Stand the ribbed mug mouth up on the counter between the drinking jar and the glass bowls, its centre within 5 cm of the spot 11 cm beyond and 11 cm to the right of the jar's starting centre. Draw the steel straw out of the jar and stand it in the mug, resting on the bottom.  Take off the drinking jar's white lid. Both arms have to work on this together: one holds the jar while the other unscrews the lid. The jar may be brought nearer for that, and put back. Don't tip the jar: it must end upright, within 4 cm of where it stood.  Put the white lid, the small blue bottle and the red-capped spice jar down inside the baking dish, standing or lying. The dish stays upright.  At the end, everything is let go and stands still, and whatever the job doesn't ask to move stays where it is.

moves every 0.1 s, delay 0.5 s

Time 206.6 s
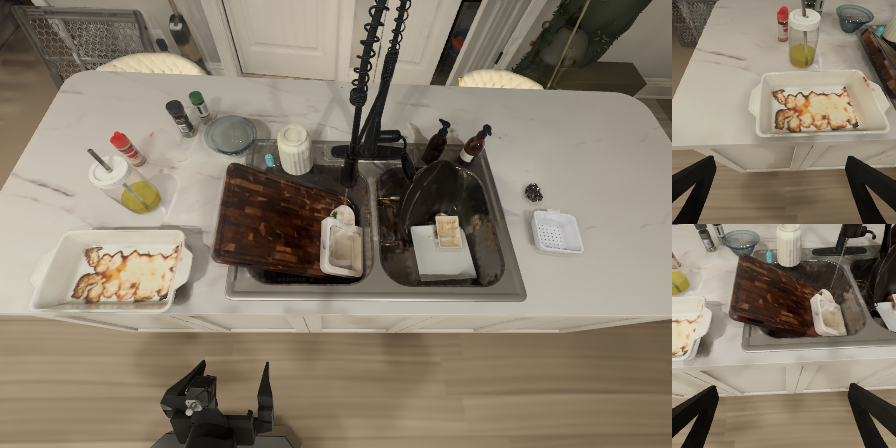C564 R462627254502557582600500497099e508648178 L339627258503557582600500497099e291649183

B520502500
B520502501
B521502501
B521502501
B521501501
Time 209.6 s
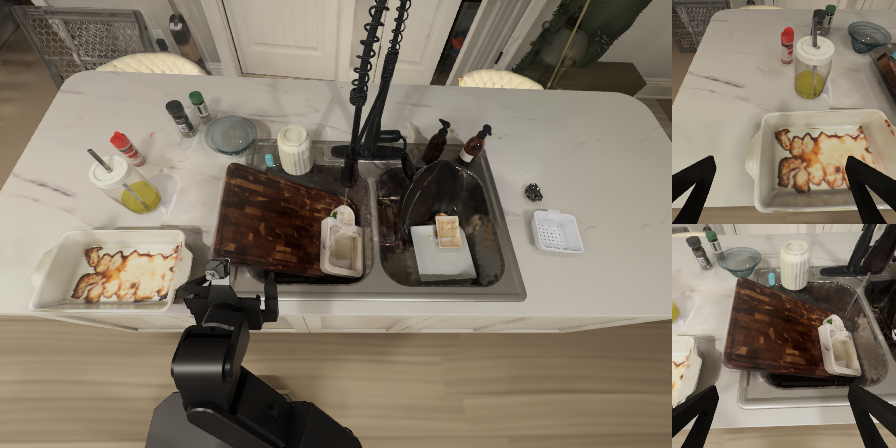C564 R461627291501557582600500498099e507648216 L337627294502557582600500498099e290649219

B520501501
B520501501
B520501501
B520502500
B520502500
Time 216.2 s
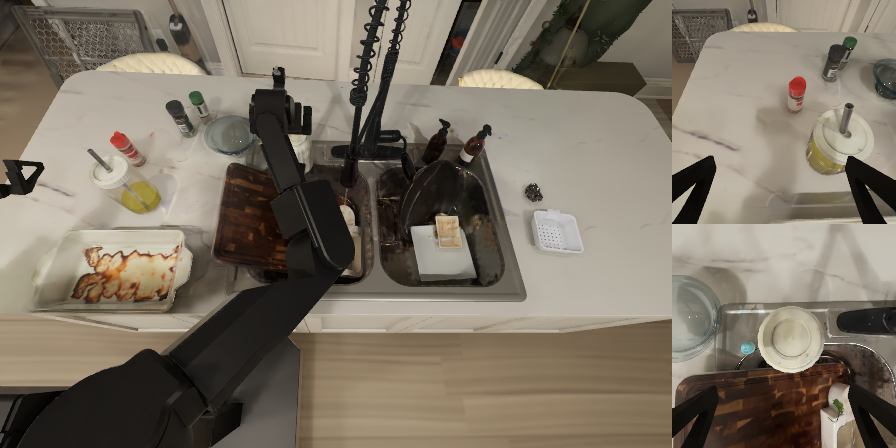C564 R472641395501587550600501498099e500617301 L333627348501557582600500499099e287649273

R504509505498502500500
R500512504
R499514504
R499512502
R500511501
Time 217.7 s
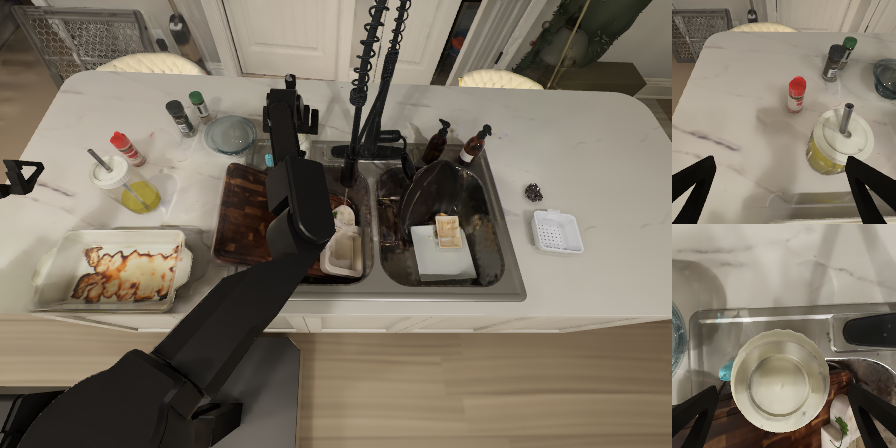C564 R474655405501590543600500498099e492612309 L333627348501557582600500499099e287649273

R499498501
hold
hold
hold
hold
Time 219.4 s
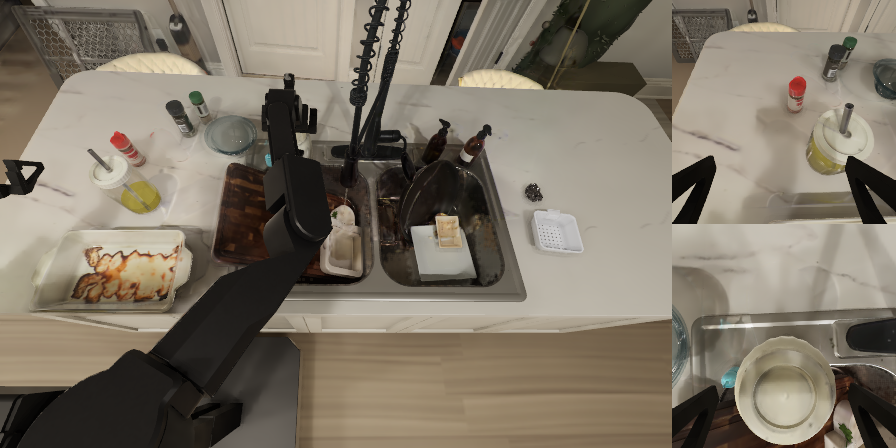C564 R473657407501590544600500497099e490612310 L333627348501557582600500499099e287649273

R500510496
R500510496
R500510496
R500508496
R500504498
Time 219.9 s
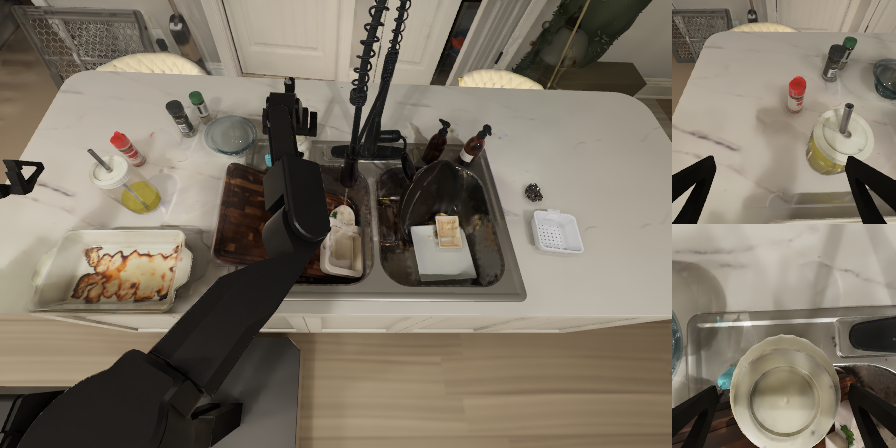C564 R473659407501590543600500497099e489613310 L333627348501557582600500499099e287649273

hold
hold
R500499500500500500460
R500499500500500500460
R500499500500500500460
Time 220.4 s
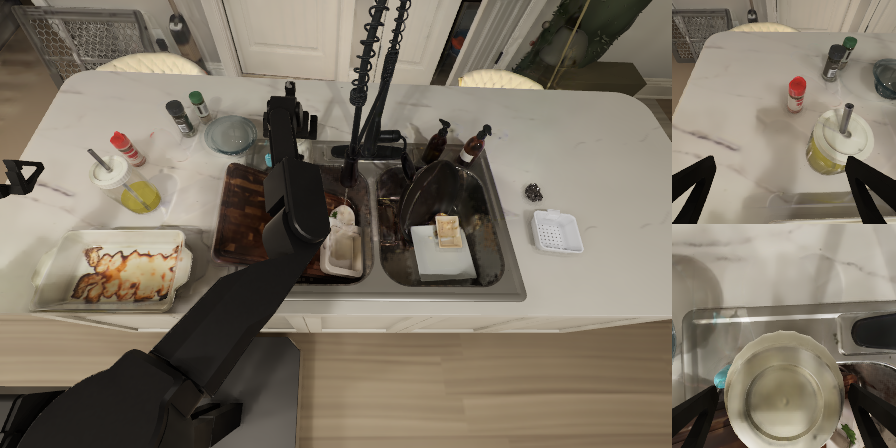C564 R473662406501591542600500497099e489614309 L333627348501557582600500499099e287649273

R500499500500500500460
R500499500500500500460
R505489500 L506497503499501497500
R510479501 L511495506497502494500
R513466502 L518492510496503490494e496480521
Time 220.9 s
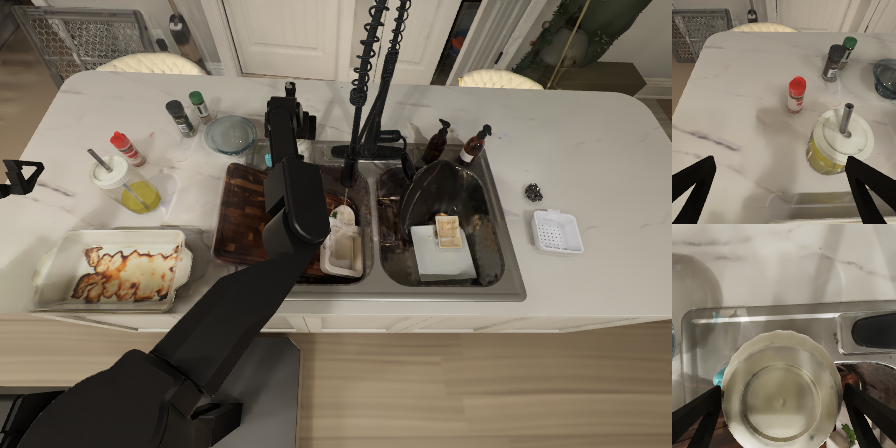C564 R473662406501591542600500497092e489614309 L333627348501557582600500499099e287648273

R517453504 L518490512496504491494
R518454507505502499490 L507494508498502495500
R514446508507501501490 L507496507497501494500e496485510
R505442505505500503490 L511496507496502492500e495482512
R502434505506500505490 L510491510498502495500
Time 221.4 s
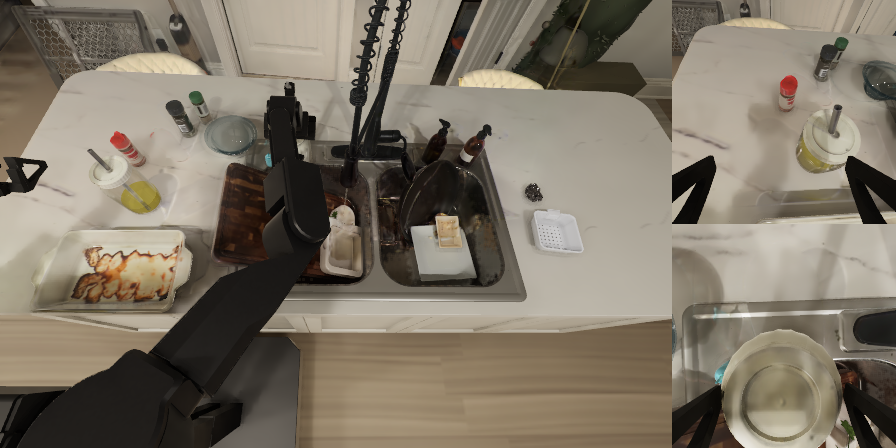C564 R472661404500593538600500499092e490613309 L339625350509559580599490496097e287646276

R491439503508500512490 L512493510496502491493
R481451496508500518490 L518494511494503488493e506491515
R473466491506500520490 L520489513495503486492e506488517
R472475488505500520490 L516487514496503489500
R473479487505500520490e513509488 L517492513495504488494
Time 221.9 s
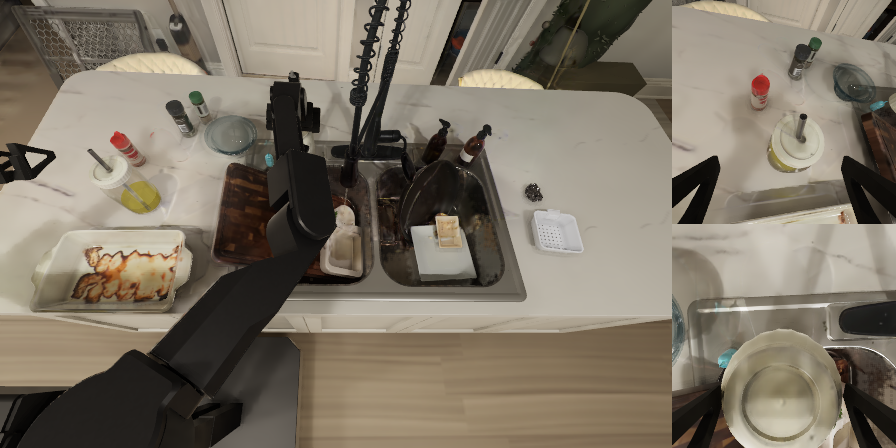C564 R475649403498594535600503497092e492609309 L344622353520561576597478492093e288640284

R474476487506500520490e514508488 L519491513495504486500e511496513
R479471488506499517490 L517489513495503486494e507492513
R477472488506499520490 L513488514495502489500
R477474488506501520490 L518492513494503487494
R475474487506500520490 L519491513494503486500
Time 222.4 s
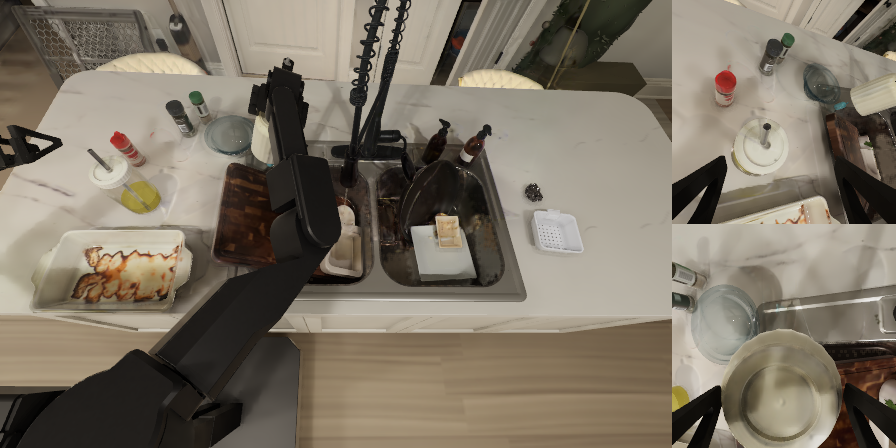C564 R460641399465586538592539495092e495613306 L355620357540562567589456488081e292638290

R475471486506499521490 L518489513494504486494e509495510
R474470486506499521490 L517489513495503486500e507492510
R475471486506499521490e498521489 L511489515496501489494
R477472486506499521490e496523488 L518493512493504487500
R483472486506499520490 L520491513494504486494
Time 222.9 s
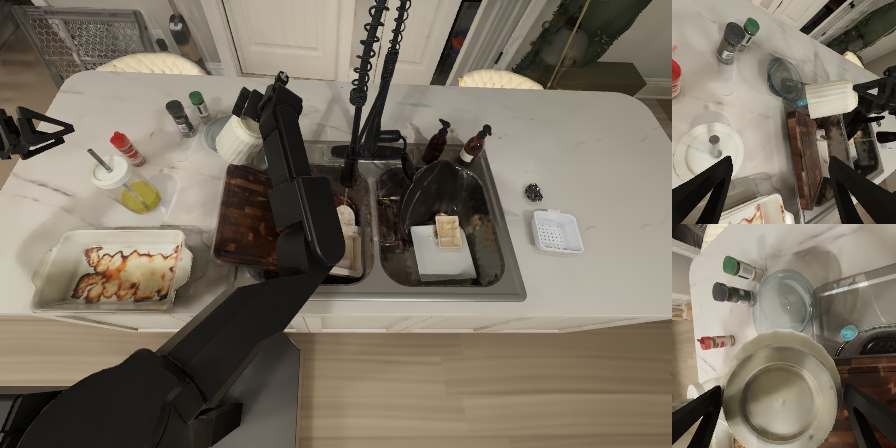C564 R448638392441570541574567494092e497623301 L365616362559556558575435487071e299639295

R484472485506499522490 L519489513494504486500
R487472485506500522490 L518489513494504486494e516499509
R489472485506500522490 L519489514494503486500e516498509
R490472485507500521490 L516490515495502488494
R491472485507501520490 L519490513494504487500
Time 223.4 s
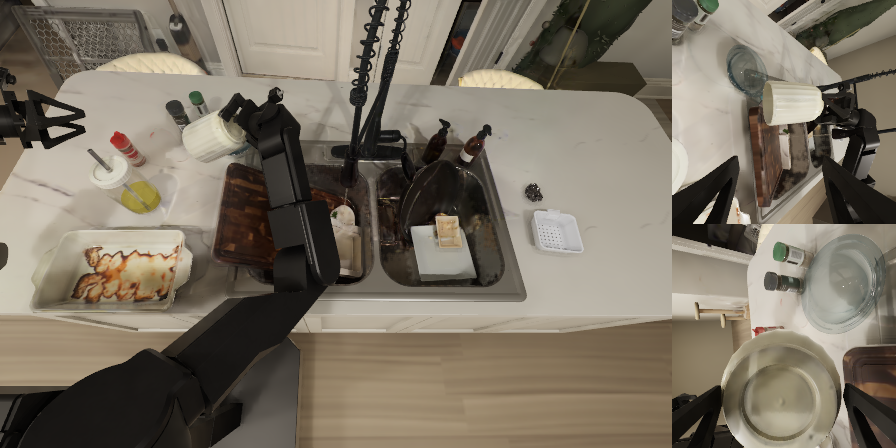C564 R437634385419541542542590494092e494637294 L375611367577544547554417489061e308640300

R494474489506500513490 L512494509496503491500
R495475490506500511490 L508494509497501493500
R498472491506501511490 L508493508497501493500
R496474490506500511490 L511493507497502493500
R495477491506500510490 L509494506498502494500
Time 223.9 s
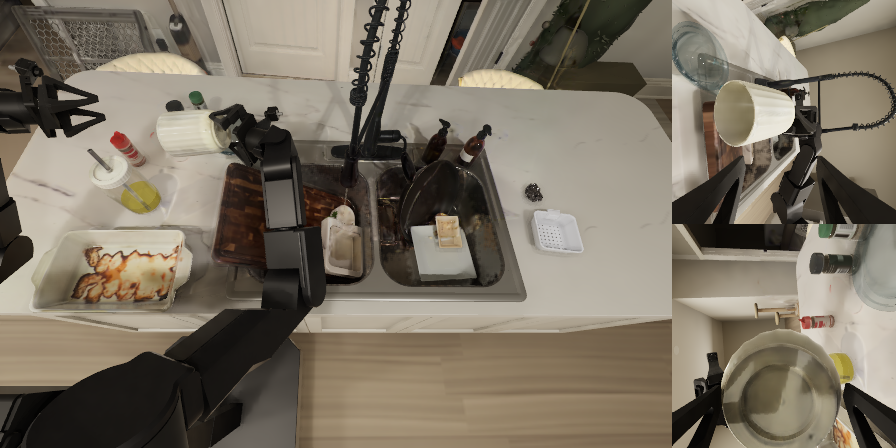C564 R432631379411513544511599494092e489649287 L385607371587530538535407493052e316641303

R499478494506500506490 L503496504498501497500
R500478494506500505490 L503496504498501497493e501496503
R500477494506501506490e487507499 L505494504499501496493
R499477492505501508490e482510497 L505496506498501497500
R497478492505500508490 L507496505498501496500
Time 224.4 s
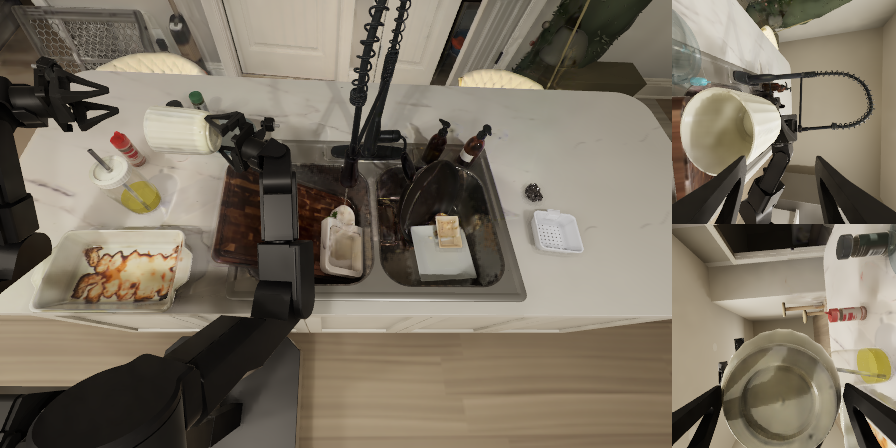C564 R429629376410498544495600495092e483656283 L389605374591522534525403496052e323642305

R500479494506500505490 L505494504499501497500
R503478496506501503490 L502495502
R503479496505501501490 L500496502
R502480496505500501490 L500497501
R502480496506500501490 L500497501
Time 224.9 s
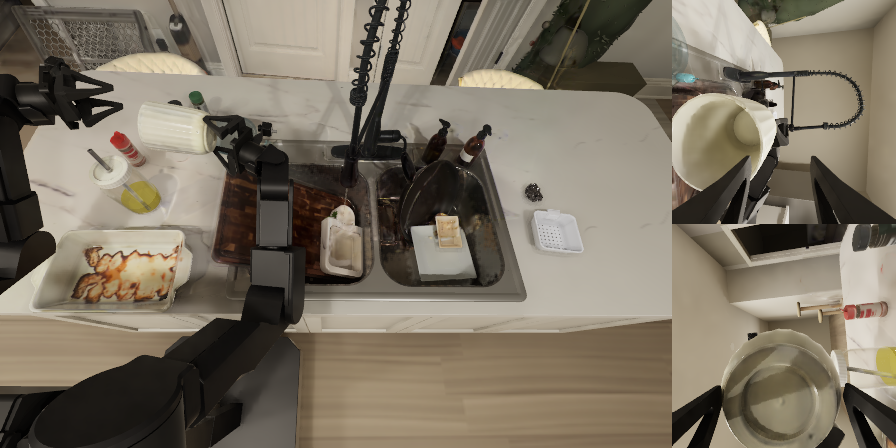C564 R427628374411489544485599495092e479660281 L392604376593518532520402499045e325642306

R502480497506501501490 L500497501
R502483498504500501490 L500498501
R500488498
R500493501
R500493501
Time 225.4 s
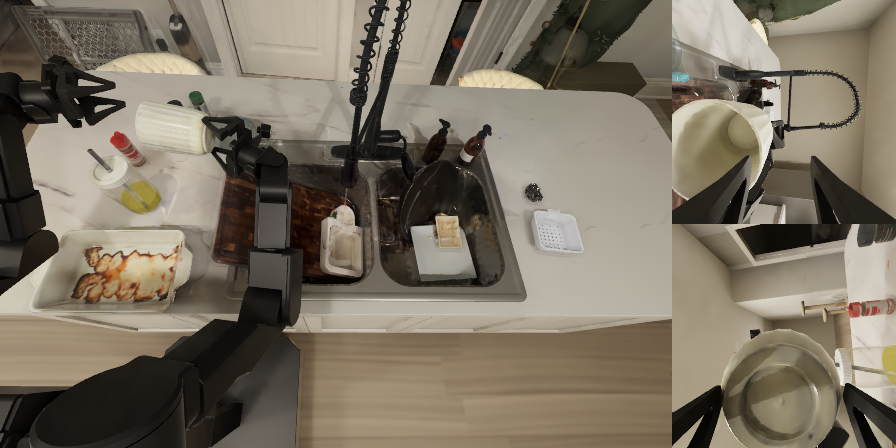C564 R428627374411487544483599496092e477662281 L392603376593517532518402499045e326642306

R500493501
R501495501
R500497500
hold
hold
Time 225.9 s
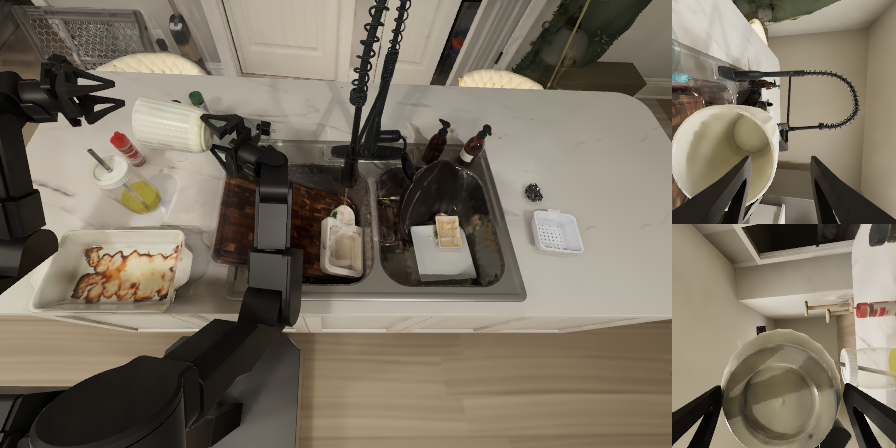C564 R428624373412485544483598499092e477661281 L392603376593517532518402499045e326642307

L510501500
L521503499
L528505498
L525508498
L519508499
L511508500
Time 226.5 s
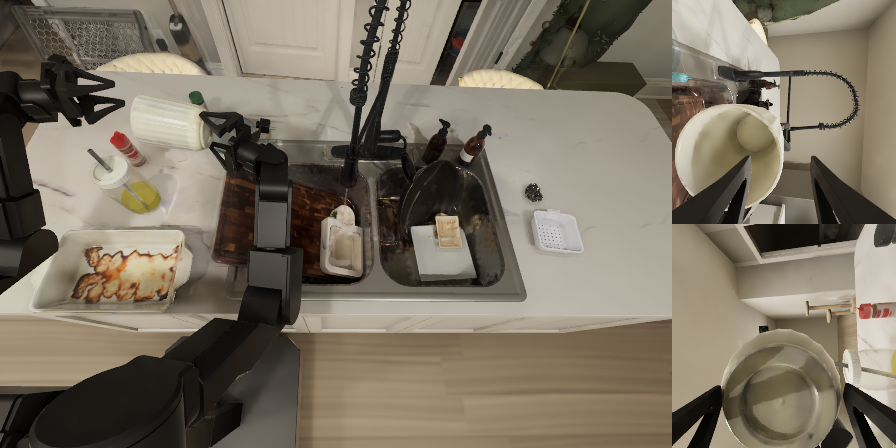C564 R428623373412484544483598500092e477661281 L393603377593517532518402499045e328642307

L510508500
L509509500
L511509499
L510509499
L509509499
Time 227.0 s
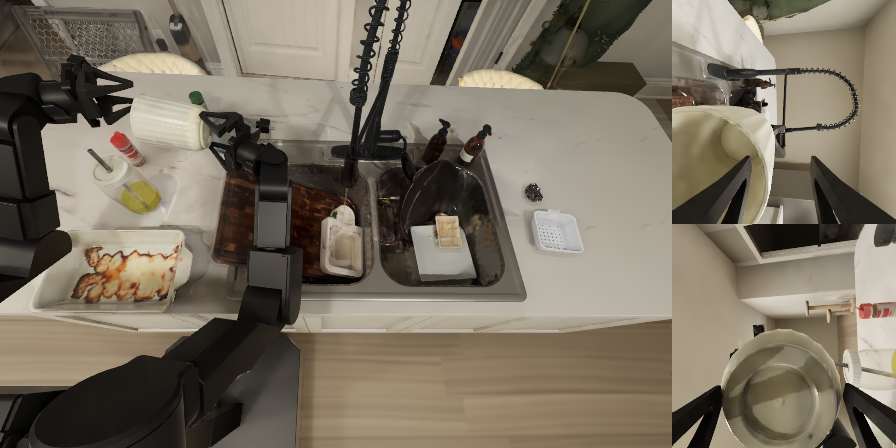C564 R428623373412485544483598500092e477661281 L403602376594515531516401498045e333642308

L509509500
L509509500
L506509499
L503508499e496500499
L501508500499499501460e494500499
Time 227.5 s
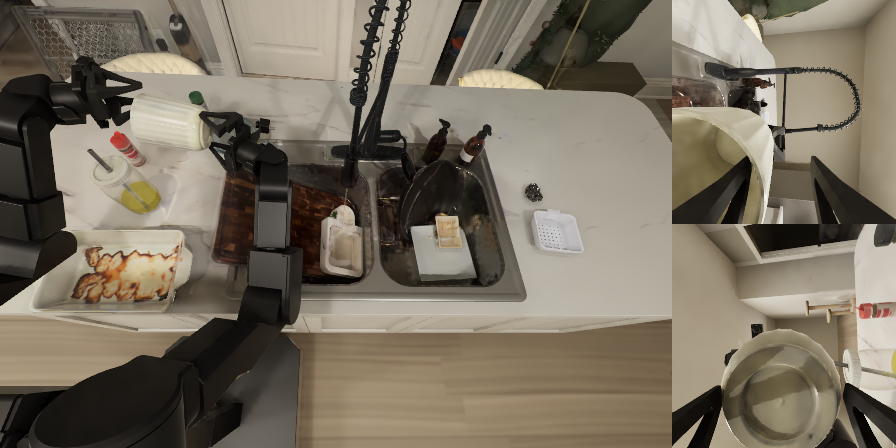C564 R428623373412485544483598500092e477661281 L407603376594515532516401498045e336642308

L499508499499500502460
R499502500 L497505500500500502469
R499507500 L498502499500500501489
R500506500 L499502499500500501491
R500506500 L499502499500500501492
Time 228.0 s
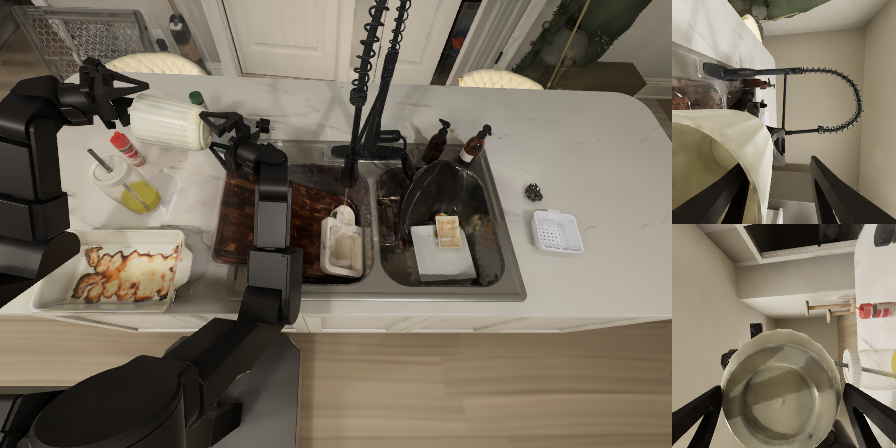C564 R428622373412484544482598500092e477661281 L409604376594515532516401499031e337643308

R501505500 L499501500500500501492
R500504501
R500503501
R500503501
R501502500
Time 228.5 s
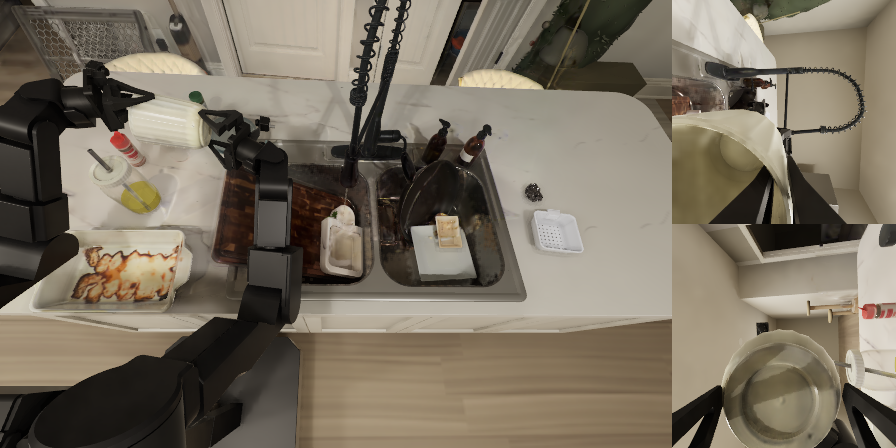C564 R428621373412484544482598501091e477661282 L409605376594515532517401498009e336643308

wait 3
R501500501500501500514
R501500501500501500511
R500500500500500500510
L500497500
L501496500
L501497499
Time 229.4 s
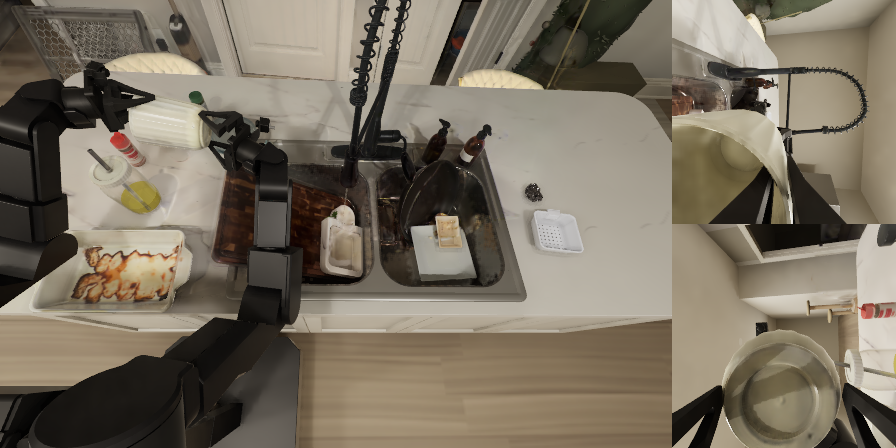C564 R428622373412484544482598500091e477661281 L409606376593516532517402499009e336643308

L501497499
R515503500 L501497499
R530506500500500499500 L501497500
R528506502 L500497500
R526511506500502491496 L500498500
R517514505502499485500 L500497500
R517517508501499480492e524481506 L500500501501501504492
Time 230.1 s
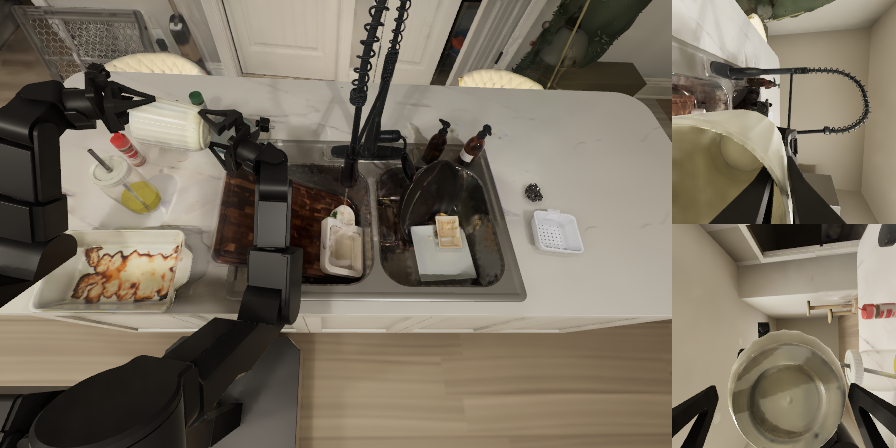C564 R428622373411483543482598501100e478661281 L408607376593517532518402500009e335643308

R514510510503499480495e521478510 L499502503502502509492
R509505510504499481493 L497504506503504515492e480473514
R510510509503499480495 L493502510504504517492
R512510508503499480493 L492503511505503518492
R512510508503499480500 L494505510505503518492
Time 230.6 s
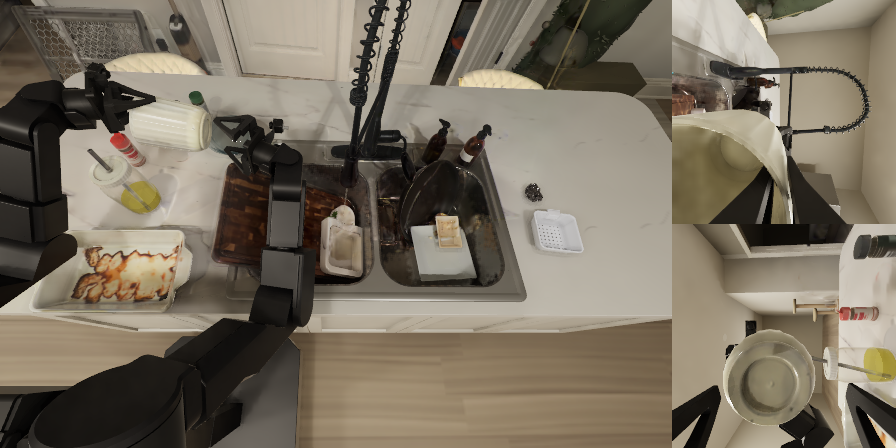C564 R438629374409501541503600504092e486656281 L409608376593519530520402499009e333640309

R511509508503498480493 L495507508504504518492
R512508508503499480495 L493505510504504518492
R512508508503499481493e520472507 L492504511504503518492
R512508507503499481500e520471507 L492504512504503518492
R515510508503499479494 L492504511504503518492
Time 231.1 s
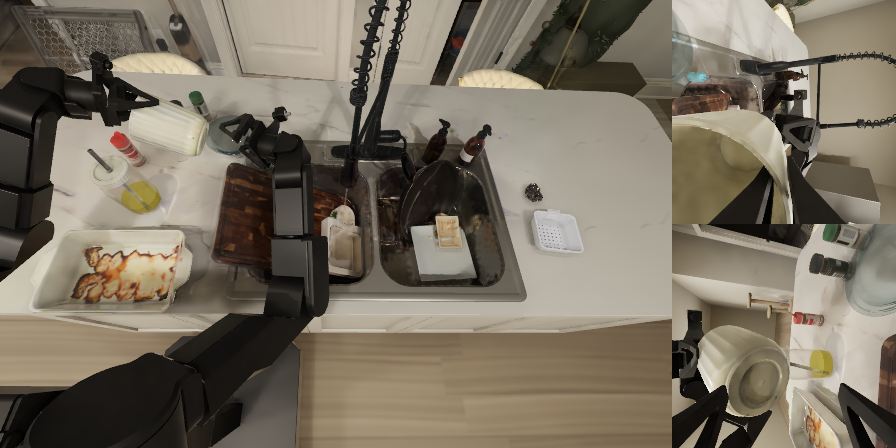C564 R440634376412525540532594511082e494648285 L408611377588541525544411491009e328630314

R513509508503499479500 L491504512504502518492
R512508507503499480493 L491503511505503518492e495460508
R513507507504499481495 L490503511505503518492e496458508
R514507507504499481493 L488503512505502519492
R514508507503499480500e509475507 L488503513505502518492
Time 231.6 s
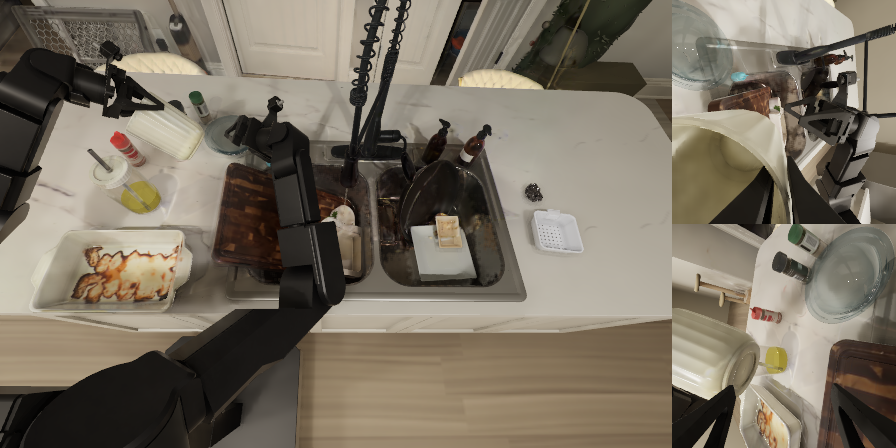C564 R443639379423551539561577519072e500638288 L407616380574564520567429480009e325616319

R514508508503499480493e508474508 L491504512504503518492
R517507508504500479500 L494503511504503518492e510463505
R516508508503500481493 L497501510504503518492e513461504
R513508507503499481500 L495500510505503518492
R511503506502500488500 L495498510504500511492
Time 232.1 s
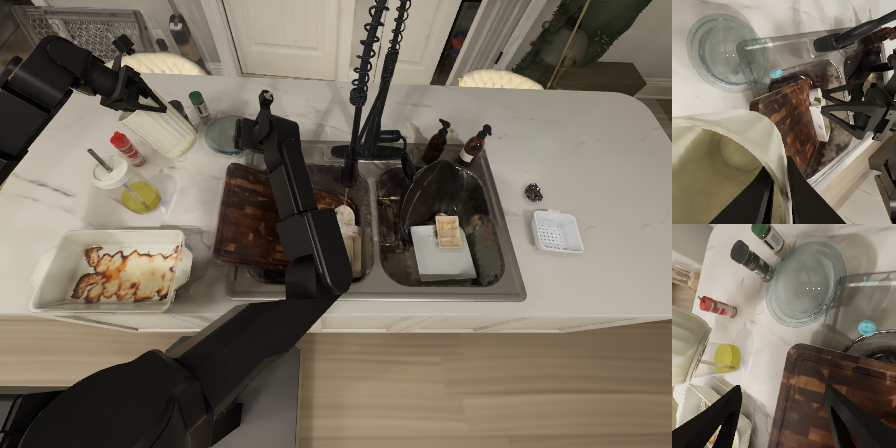C564 R445645382442571540581552526060e502631292 L405620383553582520583454468009e326600322

R510501504502500491495 L495500507502500509492
R512503505502500489495 L495499508503501509492e509475500
R511504505502500488500e503484505 L496497509504501510492e511471500
R510500505501501492500e503484504 L494493508504500510492
R513500504501501491500 L495495509504500508492
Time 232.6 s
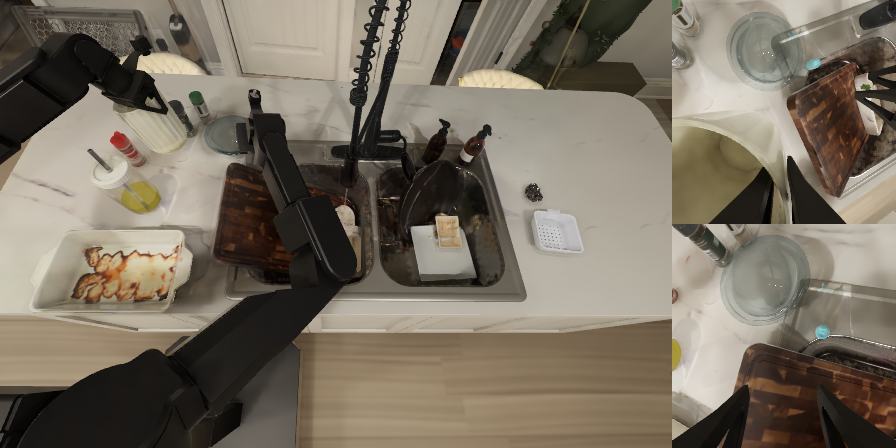C564 R449649385464583544592524530051e503623296 L403623386531592522589479460009e331588324

R515502505502501490500 L495499508503501509492
R514503505502501491500 L496497508503500508492e512479499
R512500504501501495500 L497493508503499504492e508481498
R510497503 L495489507503498503492
R509495503 L496491507502498501492
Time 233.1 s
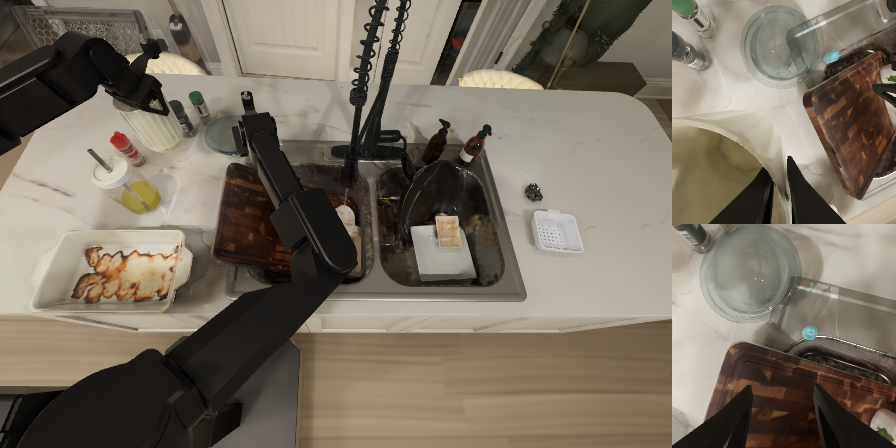C564 R450652386476586546594508533046e502620298 L402625387520595523589493455009e335581324

R509496503 L496493505
R509496503 L496493506502498500492
R509496503 L498493504
R508497502 L498495503
R505498501 L498497502
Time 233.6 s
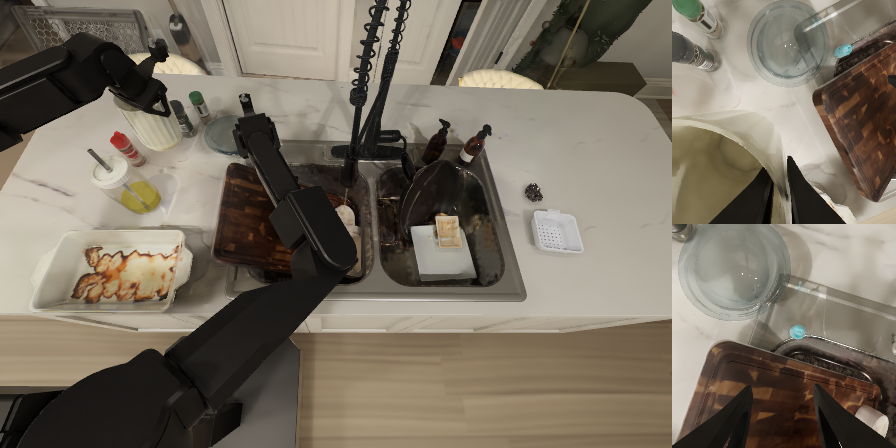C564 R451654387482587546594502534046e502619299 L402626388514596524588499453009e337578324

R502499500 L499498501
hold
hold
L499513501502500499492
L499528502503500498492
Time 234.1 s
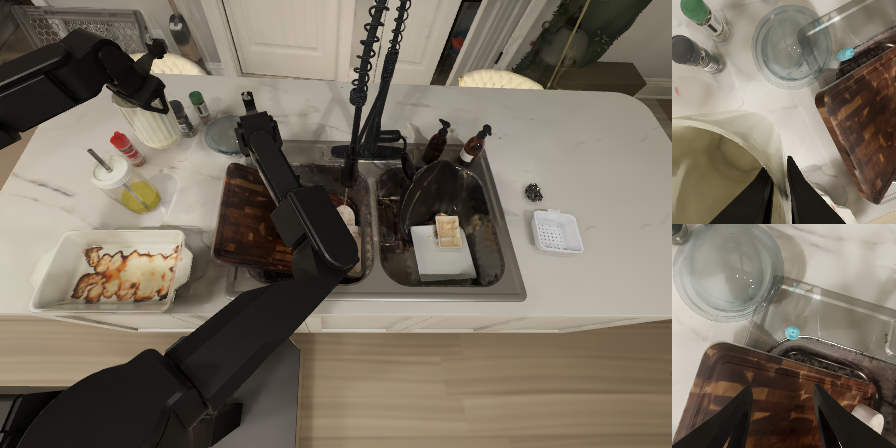C564 R453653387483587547595501532046e502618299 L401625389513596525589500454009e337577324

L499530497
L498537494498500500492
L499537497501501500492
L499533497
L497540494
L498542496
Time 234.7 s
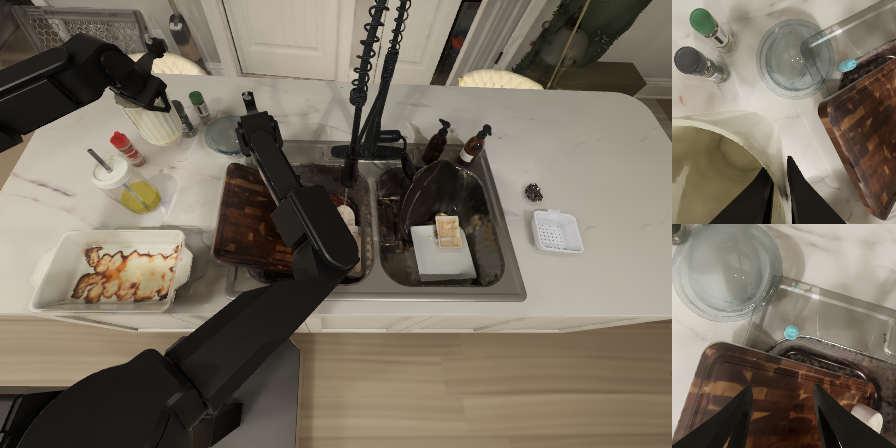C564 R453653387483587547595501532046e503618298 L401631390515595529589500455009e337580324

L498535496
L497537496
L498536498
L499534497
L500533495
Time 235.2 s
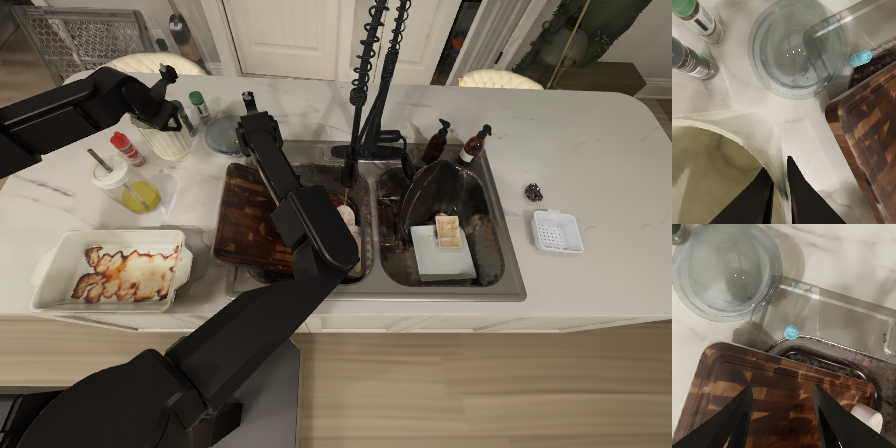C564 R453653387483587547595501532046e503618298 L402646390516594531589500454009e336590324

L503526496
L503523495
L503521495
L502518495
L503515496
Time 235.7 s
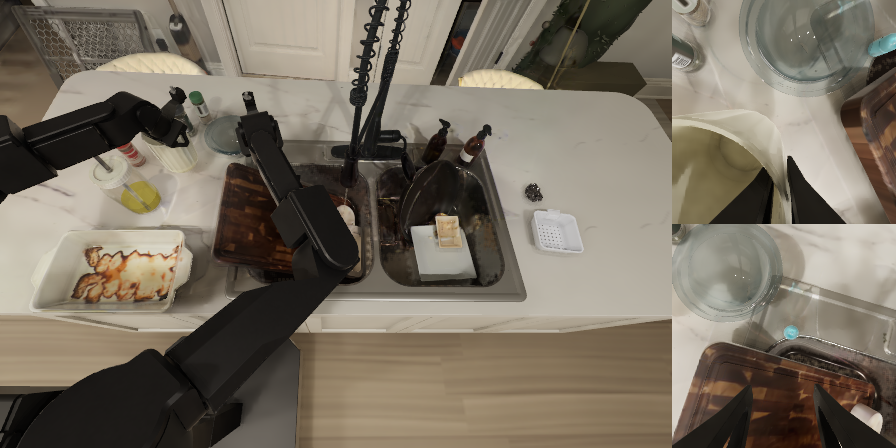C564 R453653387483587547595501532046e503618298 L400658391515594531589500455009e337597324

L503514496
L503515495
L502516494
L502516494
L503513495
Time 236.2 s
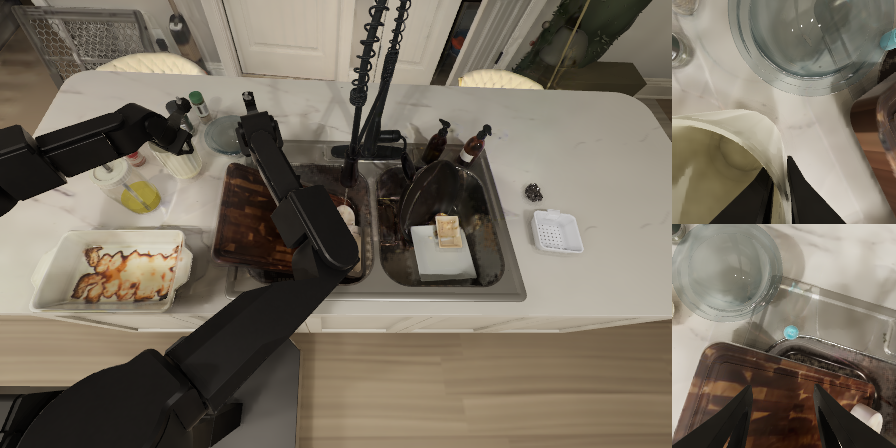C564 R453653387483587547595501532046e503618298 L400664391515594531589500455009e338600324

L503510495
L504507495
L503507495
L503507495
L503507495
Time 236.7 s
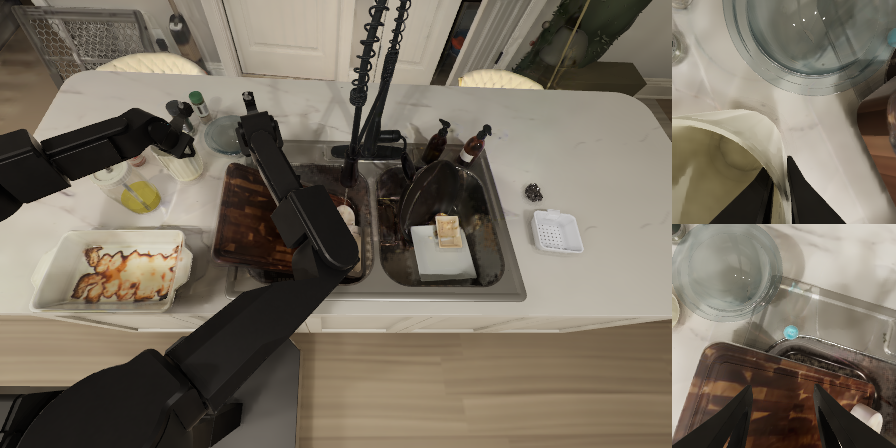C564 R453653387483587547595501532046e503618298 L400668391515594531590500455009e339602324

L503506496
L503503497
L501502498
L501502498
L500502499
L500501499
